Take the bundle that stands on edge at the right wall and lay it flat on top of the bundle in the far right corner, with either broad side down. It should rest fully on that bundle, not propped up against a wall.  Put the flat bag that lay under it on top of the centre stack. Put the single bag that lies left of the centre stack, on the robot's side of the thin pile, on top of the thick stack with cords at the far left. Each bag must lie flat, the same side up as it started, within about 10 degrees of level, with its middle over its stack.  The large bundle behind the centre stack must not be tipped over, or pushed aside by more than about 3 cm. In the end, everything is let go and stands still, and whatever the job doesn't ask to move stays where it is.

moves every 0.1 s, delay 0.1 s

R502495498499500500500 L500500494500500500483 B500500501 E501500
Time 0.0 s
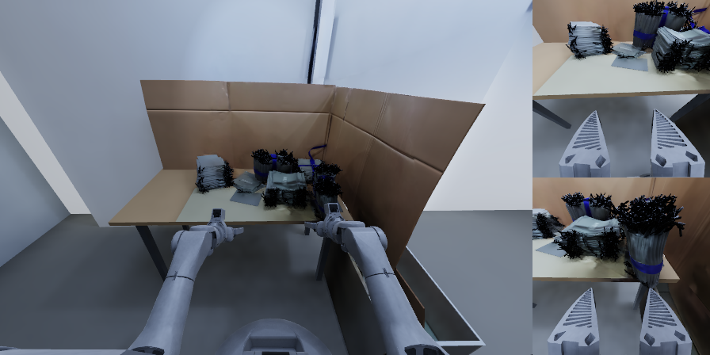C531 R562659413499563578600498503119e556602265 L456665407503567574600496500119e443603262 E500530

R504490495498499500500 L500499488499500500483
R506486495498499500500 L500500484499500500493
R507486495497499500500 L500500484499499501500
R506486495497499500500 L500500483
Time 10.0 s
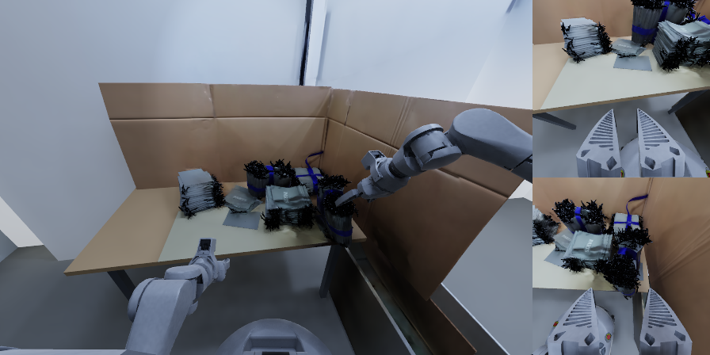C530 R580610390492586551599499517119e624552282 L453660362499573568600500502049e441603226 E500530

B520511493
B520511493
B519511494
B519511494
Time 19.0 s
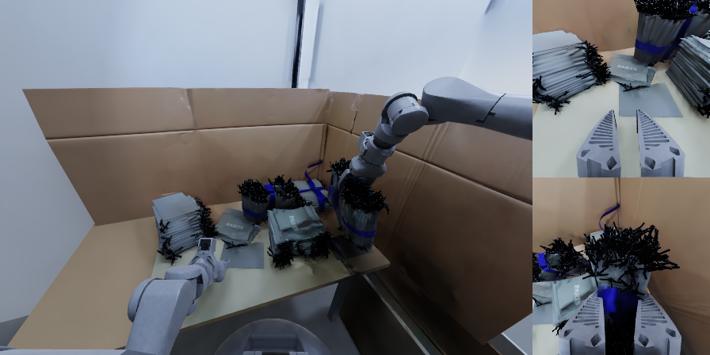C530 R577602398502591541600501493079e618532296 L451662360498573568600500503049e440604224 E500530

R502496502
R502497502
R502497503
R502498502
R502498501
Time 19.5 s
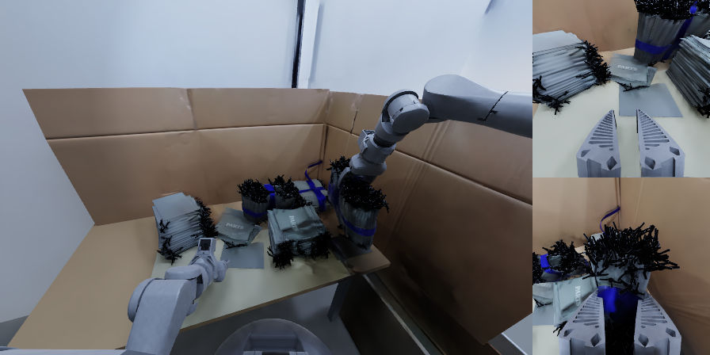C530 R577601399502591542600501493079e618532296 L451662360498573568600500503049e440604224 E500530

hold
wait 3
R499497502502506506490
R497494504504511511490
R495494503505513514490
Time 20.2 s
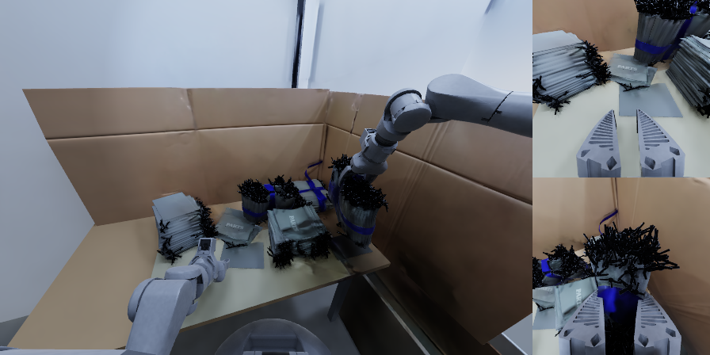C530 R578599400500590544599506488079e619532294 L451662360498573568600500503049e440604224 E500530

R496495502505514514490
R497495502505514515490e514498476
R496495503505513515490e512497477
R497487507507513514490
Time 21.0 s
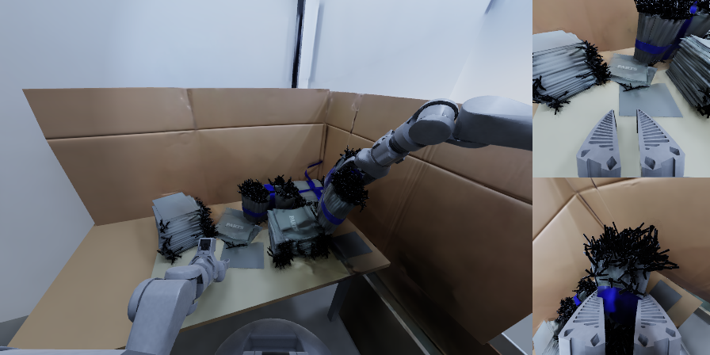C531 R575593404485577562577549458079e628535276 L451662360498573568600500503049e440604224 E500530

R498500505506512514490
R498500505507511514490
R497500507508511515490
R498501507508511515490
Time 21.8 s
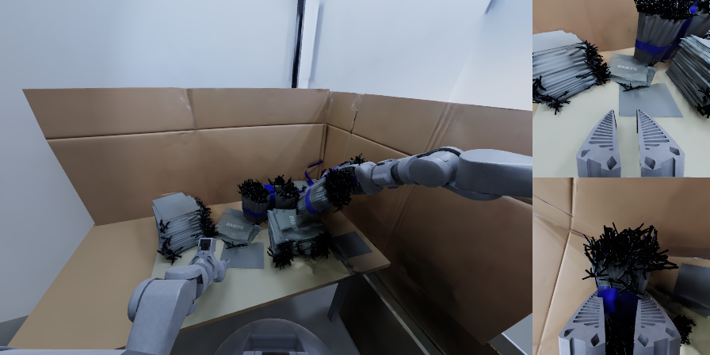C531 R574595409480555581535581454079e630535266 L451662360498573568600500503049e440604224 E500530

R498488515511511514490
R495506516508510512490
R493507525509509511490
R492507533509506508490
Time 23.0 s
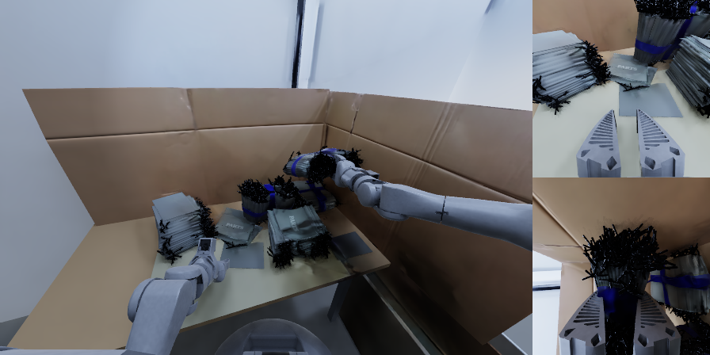C531 R571597442494521597498598478078e614564286 L451662360498573568600500503049e440604224 E500530

R489506536508505505490e456539517
R487527528505504505490
R485534525504503505490
R489514518504501503490
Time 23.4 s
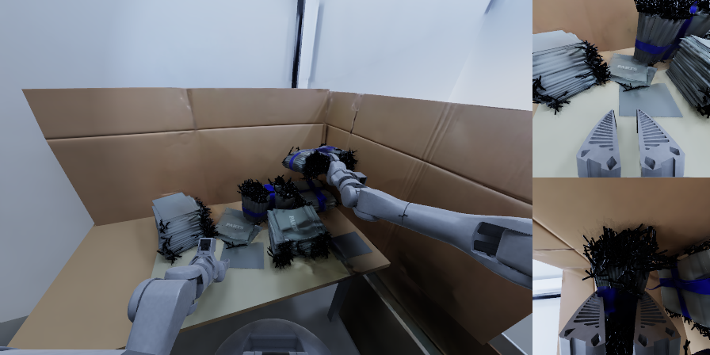C530 R570602455501512599491599488077e600575292 L451662360498573568600500503049e440604224 E500530

R490520507e470523498
R494528503502500501490e468526493
R494540497
R494539497
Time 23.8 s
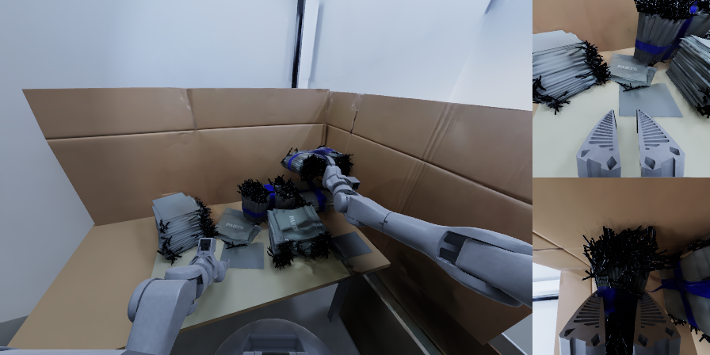C530 R569610459502509600490599491077e588583294 L451662360498573568600500503049e440604224 E500530

R495525500
R494528499e473513497
R495516499e479511496
R495519497
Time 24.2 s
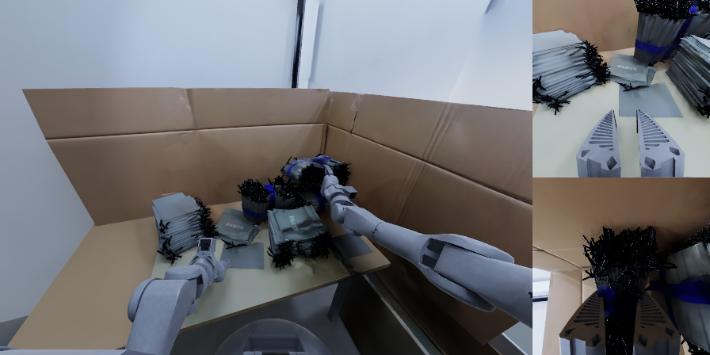C531 R568620459502509600490599491077e580586293 L451662360498573568600500503049e440604224 E500530

R496518498
R496511500
R496508500
R496506500
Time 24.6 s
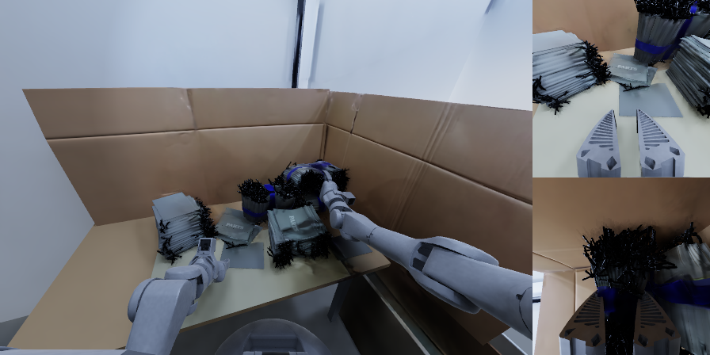C531 R568627459502510599489599490077e575588294 L451662360498573568600500503049e440604224 E500530

R496504500
R496503501
R496502501e489501501
R496503500
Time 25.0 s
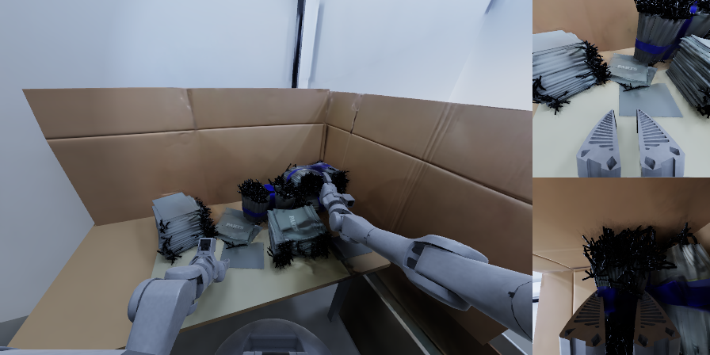C531 R568629459502510600490599491077e572588294 L451662360498573568600500503049e440604224 E500530

R496505499
R497504499
R497503499
R497502499
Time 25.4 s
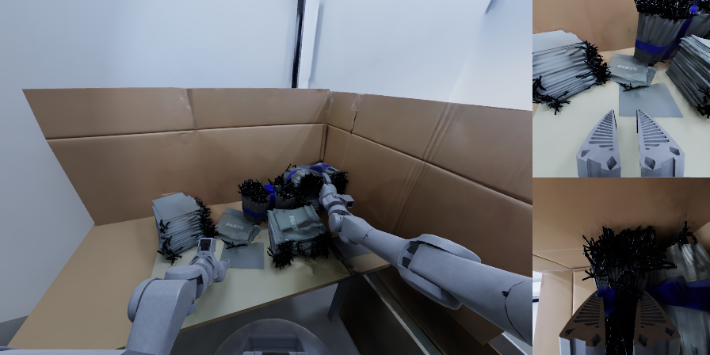C531 R568630459502509600489599491077e570588295 L451662360498573568600500503049e440604224 E500530

R497502499
R497502499
R497502499
R497501499
R497501500
R498501500
R499501499
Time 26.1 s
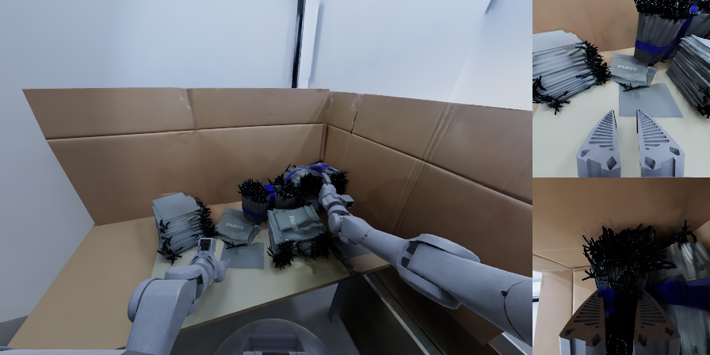C531 R568630459502509600489599491077e569588295 L451662360498573568600500503049e440604224 E500530

hold
hold
R502501500
R502501500
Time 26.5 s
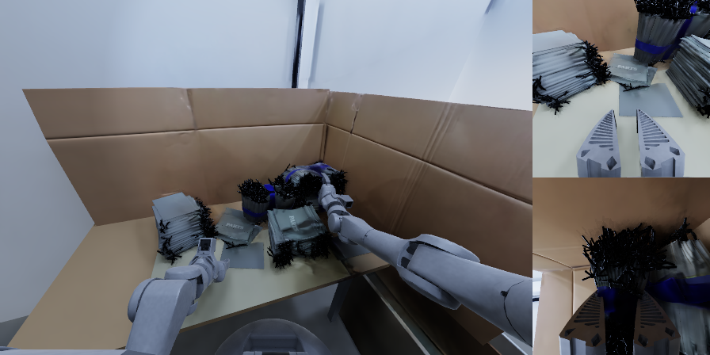C531 R567630459501509600489599491077e569588295 L451662360498573568600500503049e440604224 E500530

hold
hold
hold
R500500500500500501540
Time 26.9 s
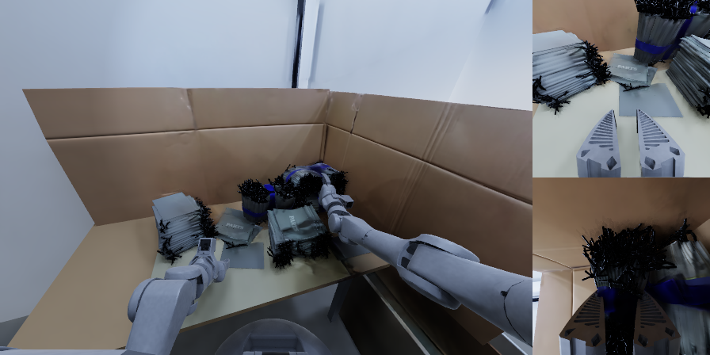C531 R567631459501509600489599491077e569588295 L451662360498573568600500503049e440604224 E500530

R500500500500500500540
R499499500500500500539
R498498500500499500512
R499498500
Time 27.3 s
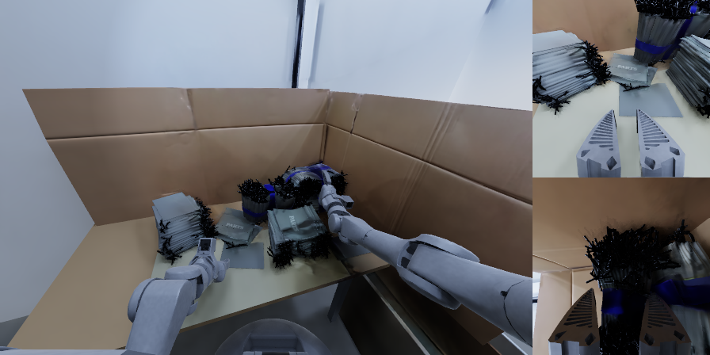C531 R567631459502510600489599491117e569588295 L451662360498573568600500503049e440604224 E500530

hold
hold
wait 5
R503503491
R506507482
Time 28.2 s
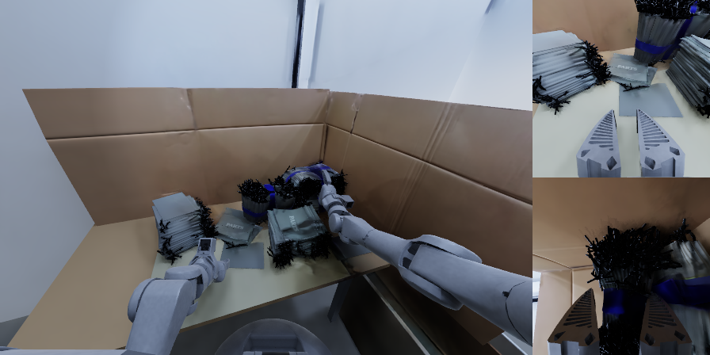C531 R567631458501509600489599491119e571588294 L451662360498573568600500503049e440604224 E500530

R510509470
R512506464
R511506467
R512508467498500497500e525509468
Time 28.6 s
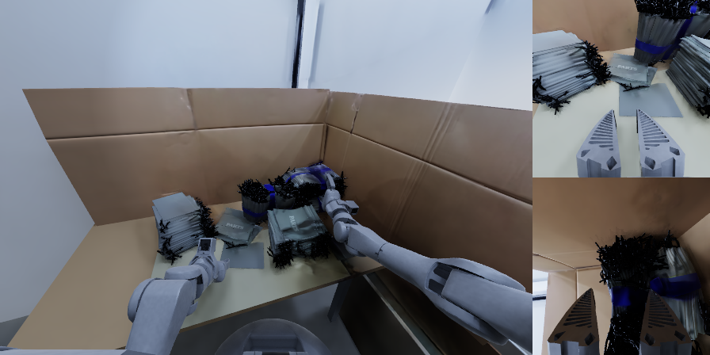C531 R569631448500509600488599492119e582593284 L451662360498573568600500503049e440604224 E500530

R512507464497499495500e527506466
R508509474498499497500
R507509482496497492494
R506505484494494486494
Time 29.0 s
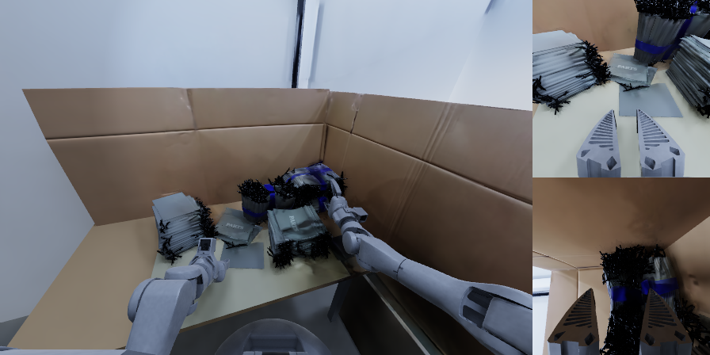C531 R572633437499511599494599489118e591594273 L451662360498573568600500503049e440604224 E500530

R508504482492493483491
R510504482492493483495
R510503483493493482492
R510502484493493482495
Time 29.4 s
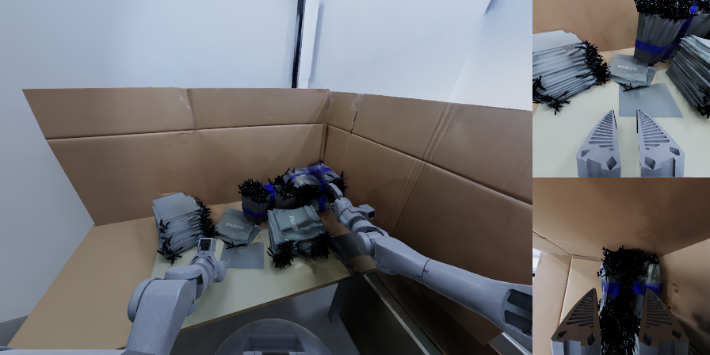C531 R573634431492522597518596480106e603588269 L451662360498573568600500503049e440604224 E500530

R510501485493493483492
R509501485493492483495
R508502484493492483491
R508501484493493483494
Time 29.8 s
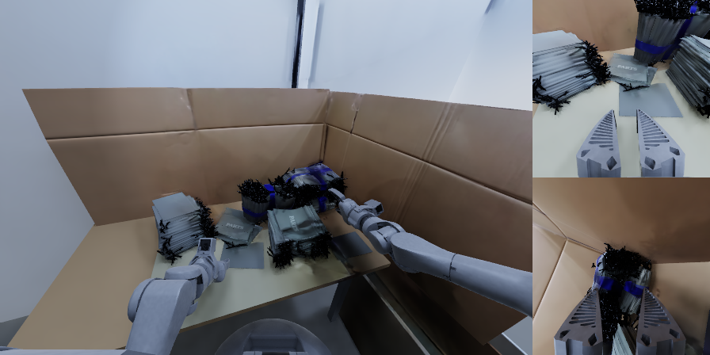C531 R576636424488534593543587474095e613580267 L451662360498573568600500503049e440604224 E500530

R508501484493493483492
R508501484493492483500
R508501484493492483492e512484495
R508501484493492483495e509487496
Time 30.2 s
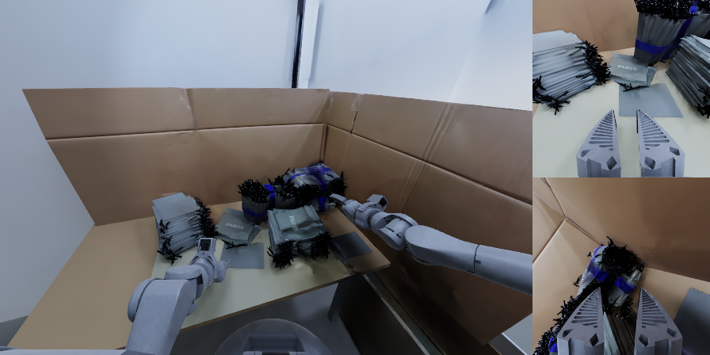C531 R578636418488546588565571472084e620571266 L451662360498573568600500503049e440604224 E500530

R506507482492492483492
R506507481492493483495
R506502483493492484492
R505503483493492484495
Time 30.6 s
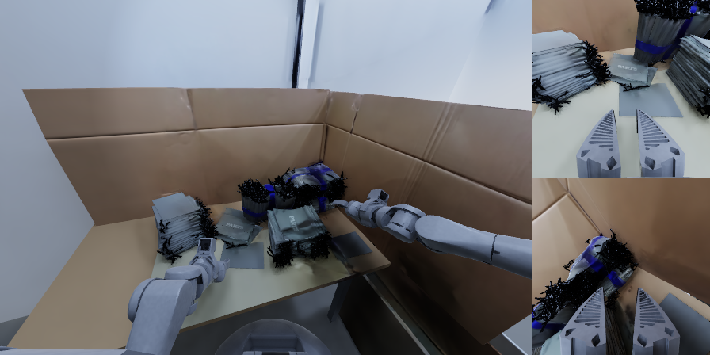C531 R580637411491557582583550474073e623566265 L451662360498573568600500503049e440604224 E500530

R505507481493491484492
R502510479493489485495
R501516475493487487494
R500519473493486488500
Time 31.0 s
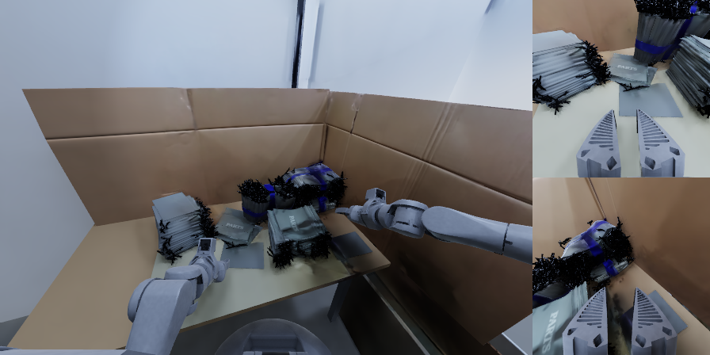C531 R581641403493566574594529484063e625562265 L451662360498573568600500503049e440604224 E500530

R499522471493486489495e503498493
R497523471494486490500e502500493
R497523476495491494500
R497521477495491494500
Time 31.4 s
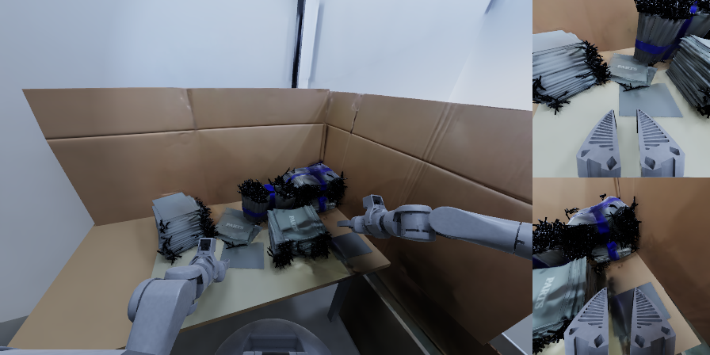C531 R580648393490573567599514500057e627560263 L451662360498573568600500503049e440604224 E500530

R497522474494487491500
R498516480495491494500
R497515482496492495494
R495519479496490493494
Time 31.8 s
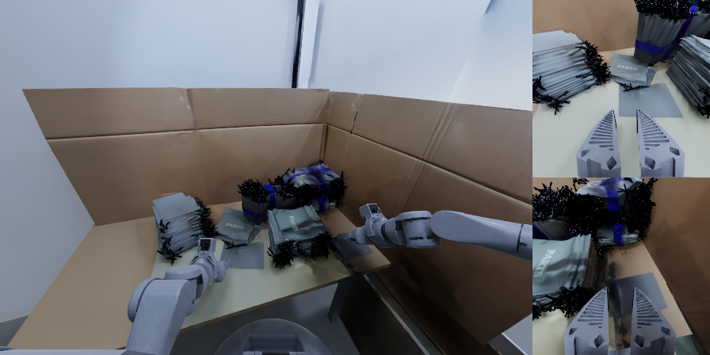C531 R580655385488578561599505514055e627559263 L451662360498573568600500503049e440604224 E500530

R495517481496491494500
R492514489497496498500
R490515493e494515498
R490516495499499500500e493517497
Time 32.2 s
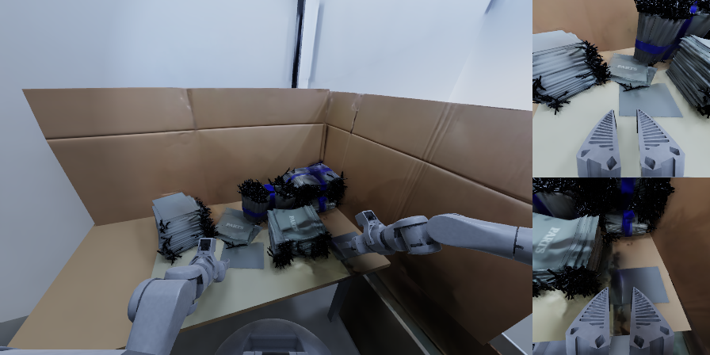C531 R578660380488581557597499522050e626561263 L451662360498573568600500503049e440604224 E500530

R491521488
R493515491
R495509497
R496508497
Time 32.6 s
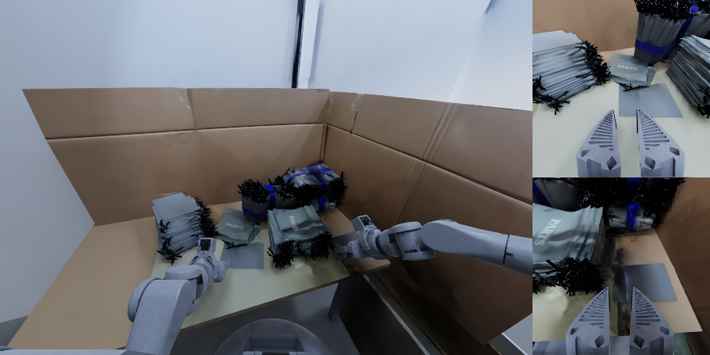C531 R575665378487582556597499524050e625565262 L451662360498573568600500503049e440604224 E500530

R496507497
R496507497
R497507498500500500500
R497506498
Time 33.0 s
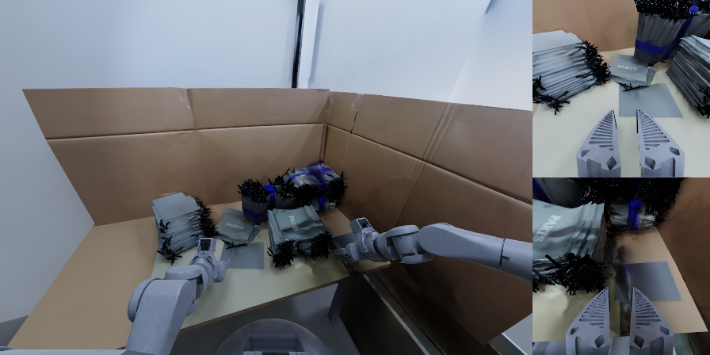C531 R574667377487582556597499524050e624566262 L451662360498573568600500503049e440604224 E500530

R497505498e496509497
R498504498e496508497
R498508493
R499505496
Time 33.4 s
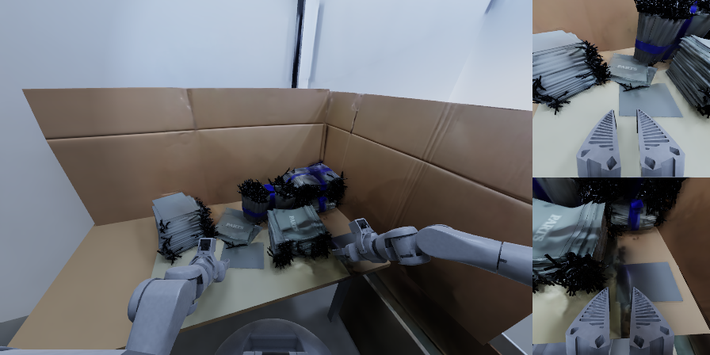C531 R573668377487582557597499524050e623568261 L451662360498573568600500503049e440604224 E500530

R500502499
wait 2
R498505502
R497509504
R496509505500501500500
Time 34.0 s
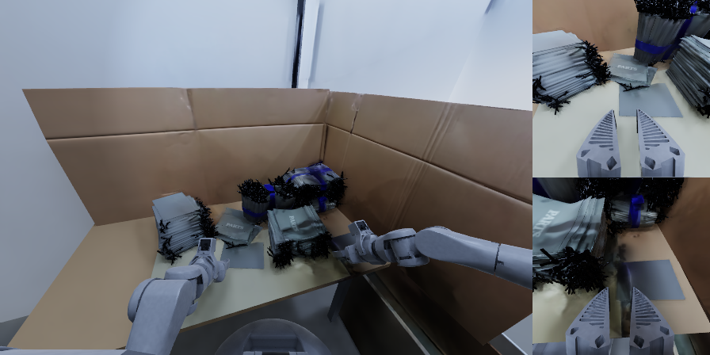C531 R573670377488582556597499523050e622570262 L451662360498573568600500503049e440604224 E500530

R496505505
R498504504
R500504503
R499504501
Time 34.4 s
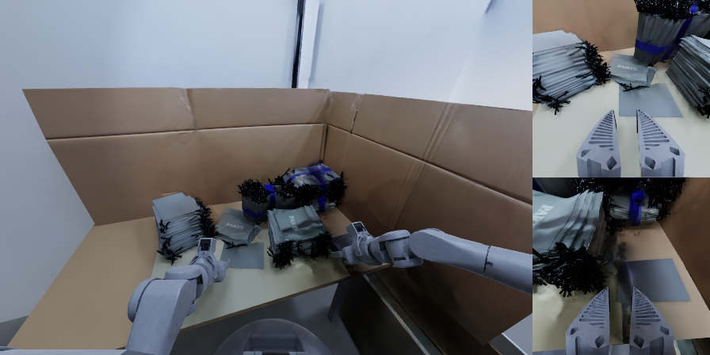C531 R573674378488582556597498523050e620572263 L451662360498573568600500503049e440604224 E500530

R498503502
R498503502
R498505501e495508499
R498505499e495507498
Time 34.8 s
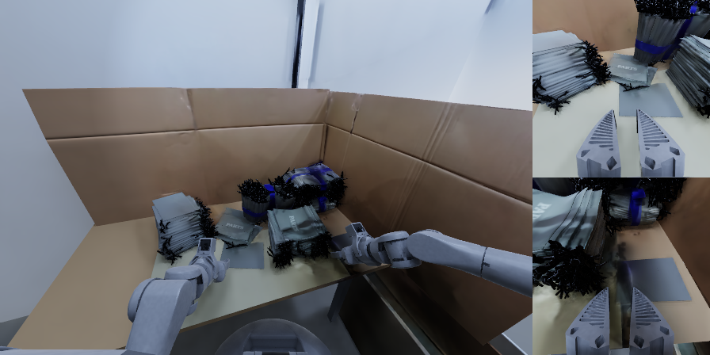C531 R573674379488582557597498522050e620573263 L451662360498573568600500503049e440604224 E500530

R498505496499500500460
R498504495498500500460
R497504494498499500468
R500504495499500500490
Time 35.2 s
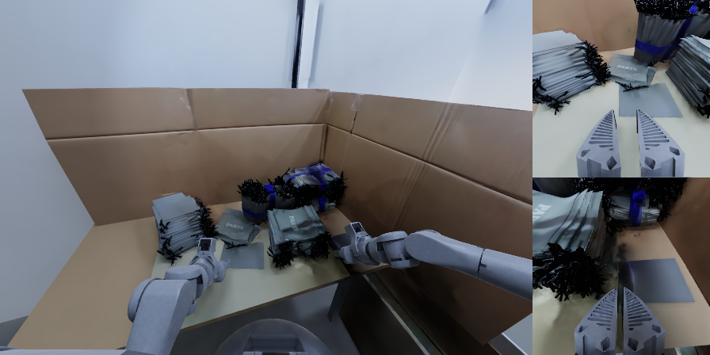C530 R572674380488581557597498523009e619575263 L451662360498573568600500503049e440604224 E500530

R501504496499500500493
R500504496499500500493
R500503496499500500493
R501503496
R501503496
R500503496
R500503496
R501503496
R501504496
R500503496
R500503496
R500503496
R500503496
R501503496
R501503496
R500503496
R503481497502500501493
